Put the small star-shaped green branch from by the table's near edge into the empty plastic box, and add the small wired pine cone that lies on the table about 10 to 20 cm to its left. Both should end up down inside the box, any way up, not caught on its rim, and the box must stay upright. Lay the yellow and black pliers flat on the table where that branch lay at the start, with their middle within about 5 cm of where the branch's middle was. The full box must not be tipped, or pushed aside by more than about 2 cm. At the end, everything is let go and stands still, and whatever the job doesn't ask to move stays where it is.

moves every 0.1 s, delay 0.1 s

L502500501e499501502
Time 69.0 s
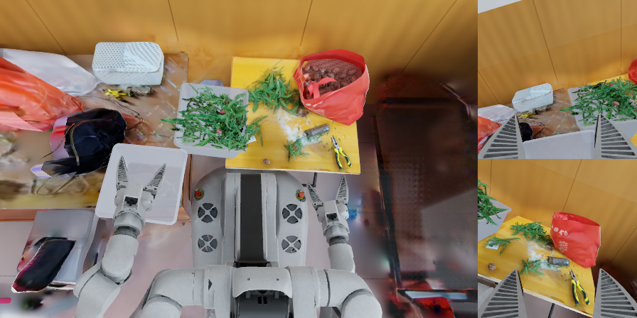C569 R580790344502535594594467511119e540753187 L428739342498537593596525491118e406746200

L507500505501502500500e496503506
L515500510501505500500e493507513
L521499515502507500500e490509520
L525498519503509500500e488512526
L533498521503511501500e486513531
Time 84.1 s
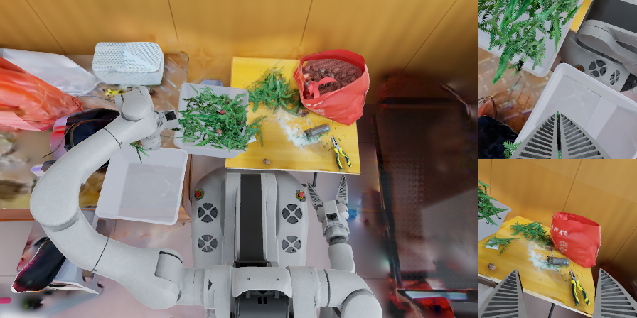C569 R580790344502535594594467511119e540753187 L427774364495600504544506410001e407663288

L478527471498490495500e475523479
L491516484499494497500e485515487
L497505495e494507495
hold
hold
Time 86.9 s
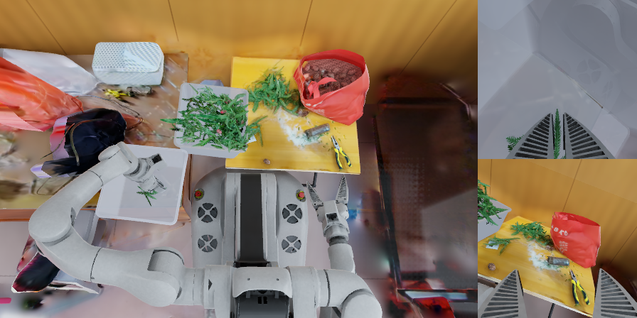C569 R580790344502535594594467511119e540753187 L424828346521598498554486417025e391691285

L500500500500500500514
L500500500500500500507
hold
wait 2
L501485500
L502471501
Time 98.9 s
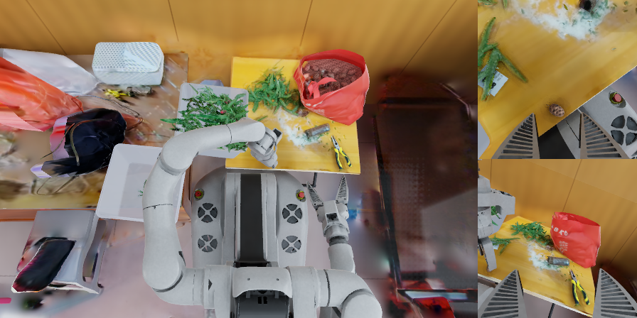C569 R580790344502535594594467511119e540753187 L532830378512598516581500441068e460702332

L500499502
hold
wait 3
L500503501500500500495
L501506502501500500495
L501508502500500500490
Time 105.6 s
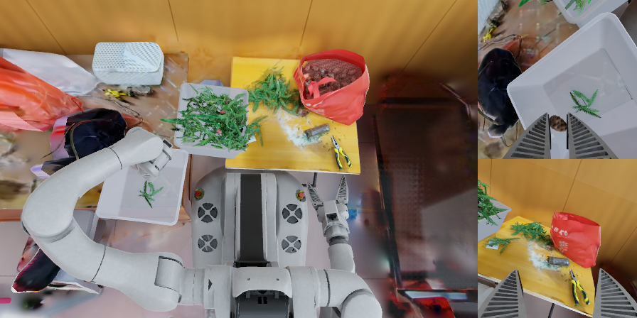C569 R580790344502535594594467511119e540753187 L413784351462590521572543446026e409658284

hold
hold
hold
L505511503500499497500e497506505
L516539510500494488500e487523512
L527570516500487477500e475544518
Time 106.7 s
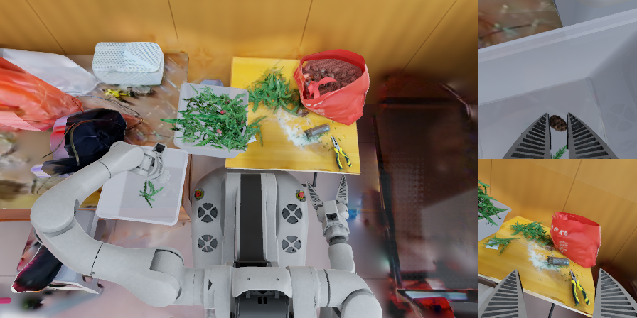C569 R580790344502535594594467511119e540753187 L424826358499598518595506470026e395685290

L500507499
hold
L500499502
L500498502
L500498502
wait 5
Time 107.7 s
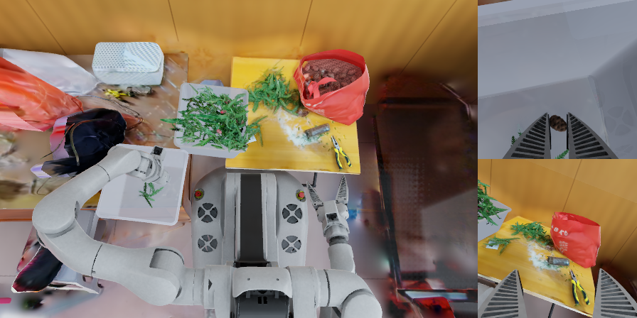C569 R580790344502535594594467511119e540753187 L424830358502599517596503473026e394689290

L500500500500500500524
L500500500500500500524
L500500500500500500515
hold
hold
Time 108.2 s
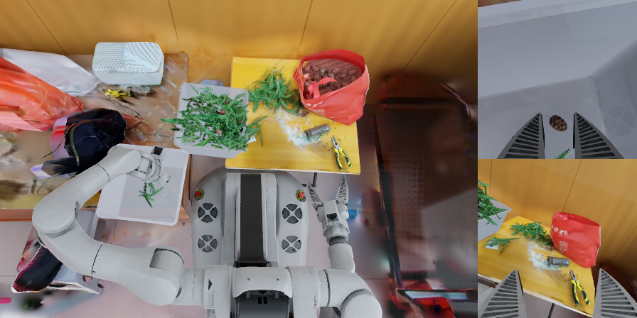C569 R580790344502535594594467511119e540753187 L424830358502599517596503473048e394689289

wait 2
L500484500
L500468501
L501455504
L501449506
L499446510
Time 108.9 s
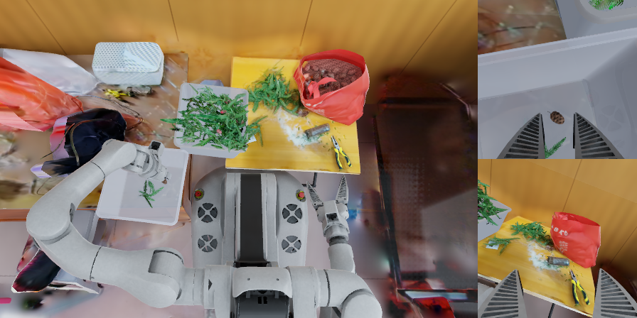C569 R580790344502535594594467511119e540753187 L425817358502599517596502473048e394684286

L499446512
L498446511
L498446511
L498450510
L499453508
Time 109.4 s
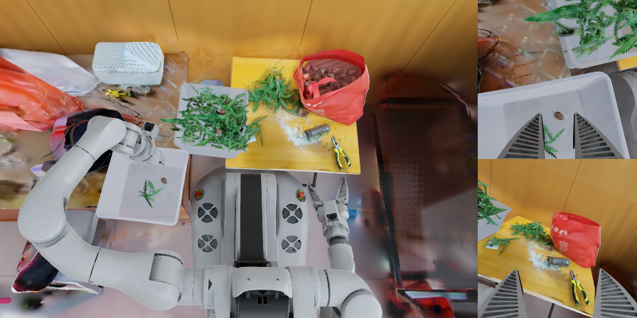C569 R580790344502535594594467511119e540753187 L425790364502598517596502473048e398672283

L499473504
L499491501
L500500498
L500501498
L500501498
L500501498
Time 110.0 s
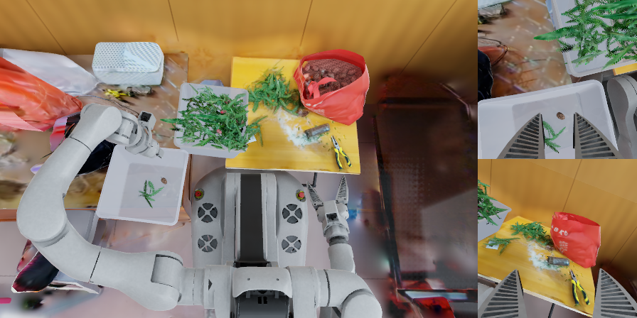C569 R580790344502535594594467511119e540754188 L425781366502598518596503473048e401667282

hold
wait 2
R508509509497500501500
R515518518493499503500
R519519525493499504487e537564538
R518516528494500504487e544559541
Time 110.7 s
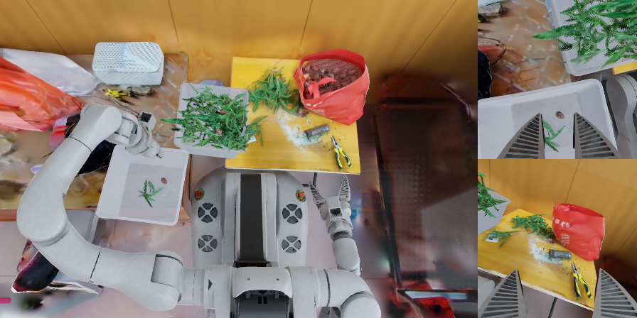C569 R584796347500542591595471513115e544765195 L425781365502598517596503473048e401667283

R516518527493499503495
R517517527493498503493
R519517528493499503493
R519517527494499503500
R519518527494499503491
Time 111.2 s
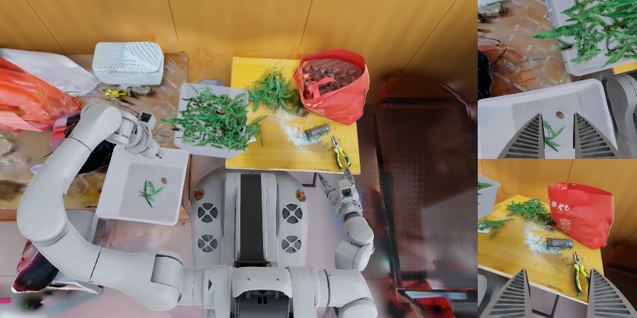C569 R593807358495554584596479518097e563787217 L425781365502598517596503473048e401667283

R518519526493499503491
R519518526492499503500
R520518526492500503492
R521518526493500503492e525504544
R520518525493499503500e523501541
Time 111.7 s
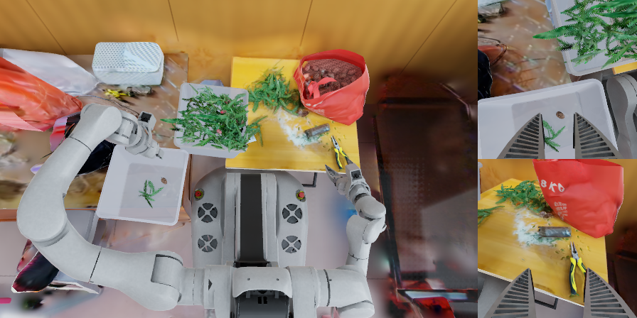C569 R602818370491565576597488522081e579793239 L425781365502598517596503473048e401667283

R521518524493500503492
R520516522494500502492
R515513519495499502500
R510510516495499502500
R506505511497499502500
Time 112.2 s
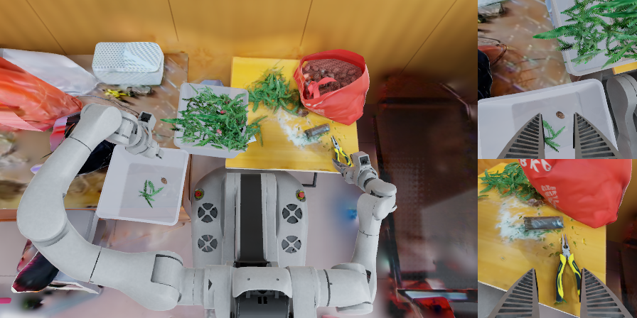C569 R610827379487572568597495524070e589792255 L425781365502598517596503473048e401667283

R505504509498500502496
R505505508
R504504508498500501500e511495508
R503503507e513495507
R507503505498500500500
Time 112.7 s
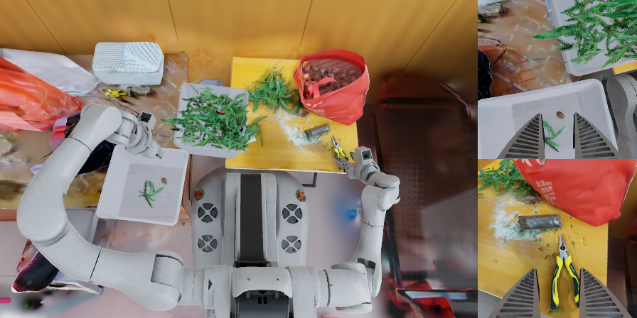C569 R612830383484574565597499525066e593791261 L425781365502598517596503473048e401667283

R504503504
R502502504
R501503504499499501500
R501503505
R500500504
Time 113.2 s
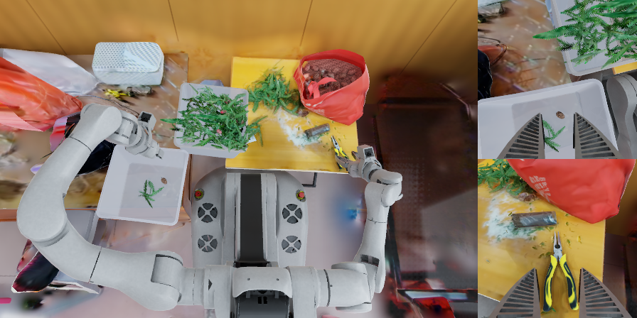C569 R615832384484576563597500524066e596789263 L425781365502598517596503473048e401667283

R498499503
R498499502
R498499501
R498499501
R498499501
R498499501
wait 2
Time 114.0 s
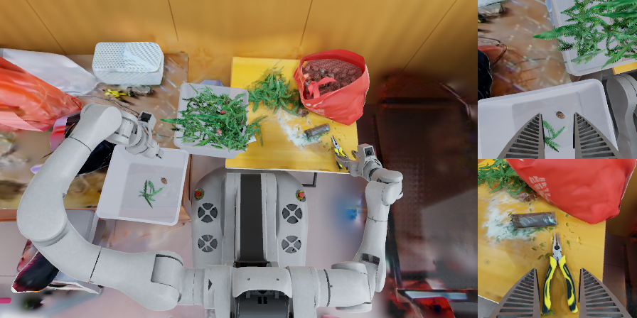C569 R615832385484576563597500525066e596789264 L425781365502598517596503473048e401667283

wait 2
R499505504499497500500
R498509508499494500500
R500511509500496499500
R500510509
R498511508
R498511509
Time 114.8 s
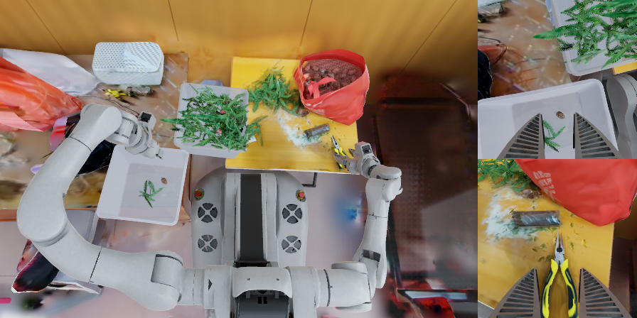C569 R614836389480576562595500531066e597788266 L425781365502598517596503473048e401667283

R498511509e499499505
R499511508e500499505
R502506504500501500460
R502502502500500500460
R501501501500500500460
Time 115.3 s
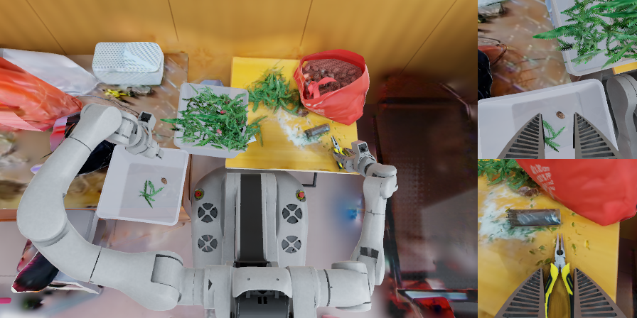C569 R613840392480576562595500531039e596788268 L425781365502598517596503473048e401667283

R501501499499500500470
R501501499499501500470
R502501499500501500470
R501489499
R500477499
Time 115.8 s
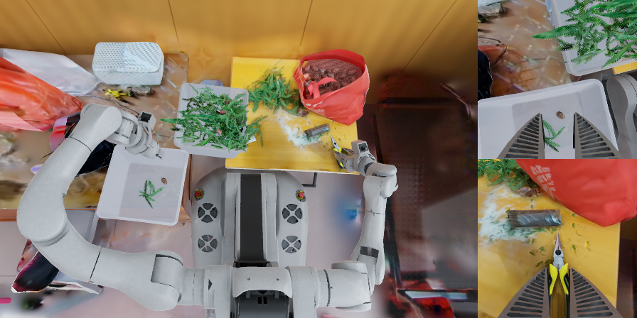C569 R612839392480576562595500531031e596788268 L425781365502598517596503473048e401667283

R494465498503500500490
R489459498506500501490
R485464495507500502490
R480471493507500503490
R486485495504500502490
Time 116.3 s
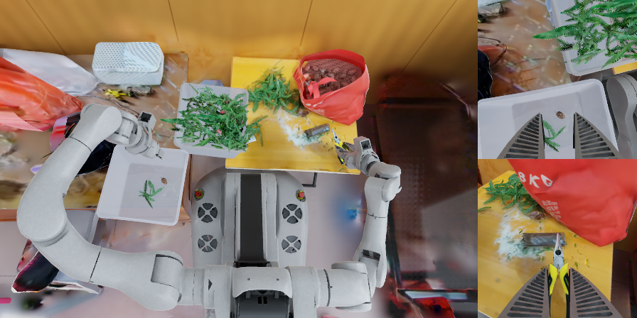C569 R608822392479570568595499531031e597788267 L425781365502598517596503473048e401667283

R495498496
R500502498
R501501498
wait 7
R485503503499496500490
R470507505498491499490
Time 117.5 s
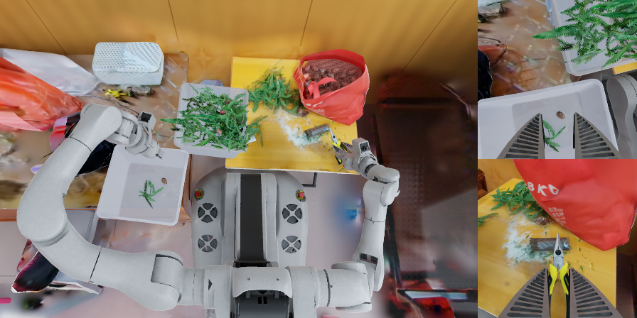C569 R604821391478569569595500531031e595789265 L425781365502598517596503473048e401667283

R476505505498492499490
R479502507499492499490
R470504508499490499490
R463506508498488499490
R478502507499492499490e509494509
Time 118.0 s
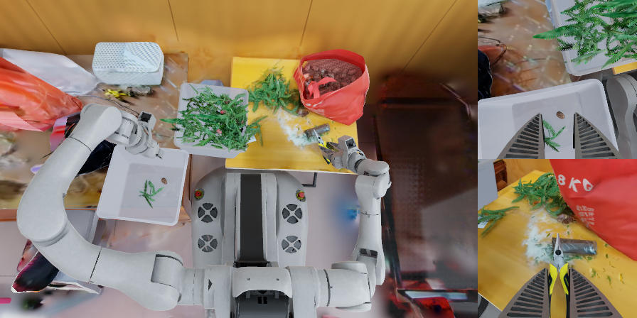C569 R590825392468572562589501545031e596788268 L425781365502598517596503473048e401667283

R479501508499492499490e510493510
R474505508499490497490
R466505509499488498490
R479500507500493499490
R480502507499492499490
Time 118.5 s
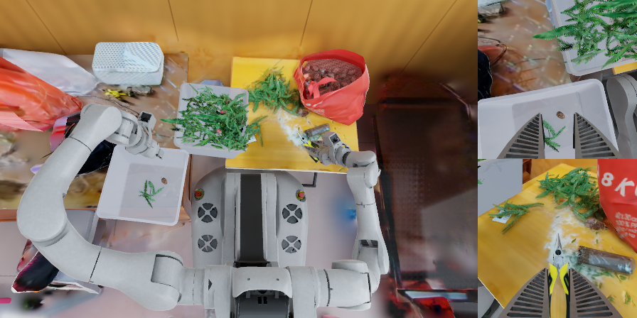C569 R576828395460574554581501559031e599786273 L425781365502598517596503473048e401667283

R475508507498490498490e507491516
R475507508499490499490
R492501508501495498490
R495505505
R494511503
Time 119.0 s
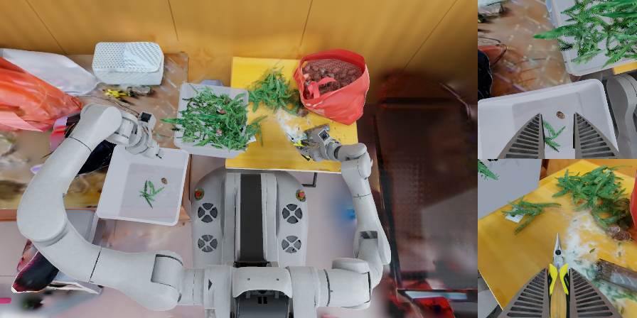C569 R567832397455576547573501568031e600783278 L425781365502598517596503473048e401667283

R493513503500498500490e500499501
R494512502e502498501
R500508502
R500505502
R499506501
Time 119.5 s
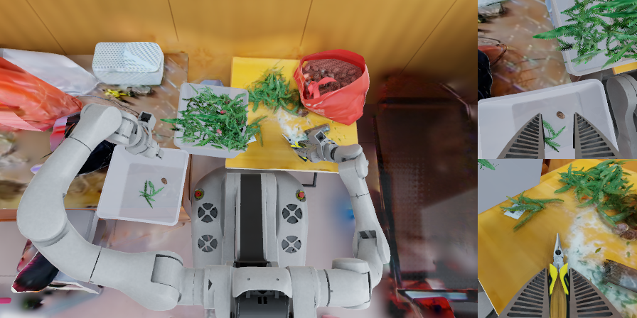C569 R565837397455576547573501569031e599784278 L425781365502598517596503473048e401667283

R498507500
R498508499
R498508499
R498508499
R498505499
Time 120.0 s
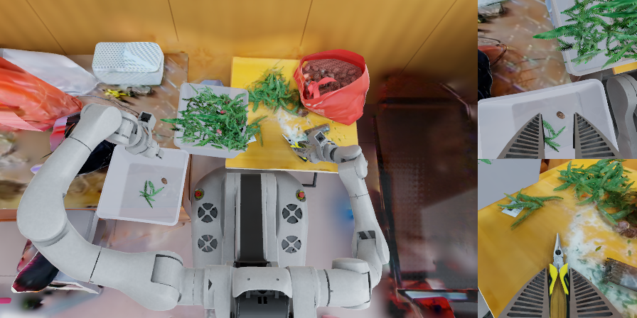C569 R565839398455576547573501569031e599784278 L425781365502598517596503473048e401667283

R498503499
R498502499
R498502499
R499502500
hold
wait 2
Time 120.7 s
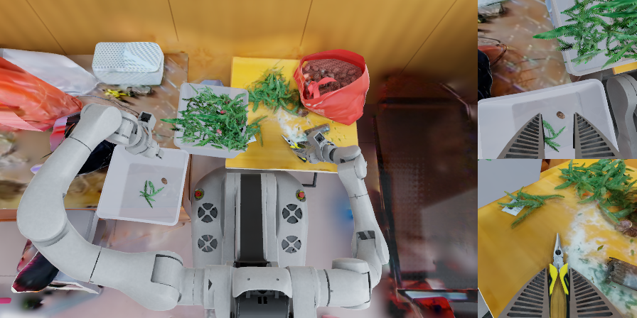C569 R565840398455576546572501569031e599784278 L425781365502598517596503473048e401667283

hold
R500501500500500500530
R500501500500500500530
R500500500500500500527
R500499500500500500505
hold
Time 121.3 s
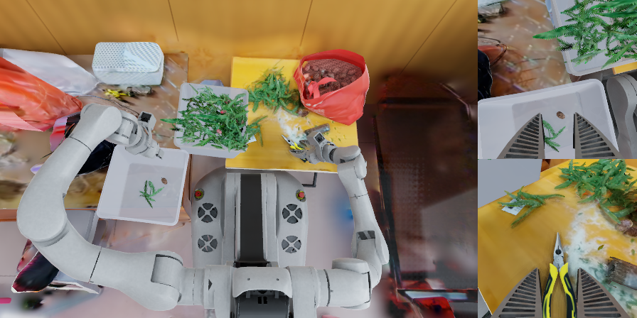C569 R565840397455576546572501569059e599784278 L425781365502598517596503473048e401667283

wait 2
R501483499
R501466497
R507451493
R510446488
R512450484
